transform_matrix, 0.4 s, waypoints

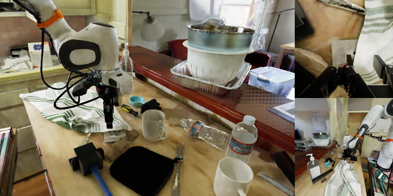R 434 4 56, 0 0 -100, 28 96 0, 41. Camera 279 -601 473, 40 80 -45, 90 -44 4
matrix: -0.960 0.280 -0.001 0.434 0.280 0.960 -0.001 0.004 0.001 -0.002 -1.000 0.056; gripper: 0.041

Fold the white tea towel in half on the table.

matrix: -0.957 0.290 -0.001 0.427 0.290 0.957 -0.001 0.007 0.001 -0.002 -1.000 0.048
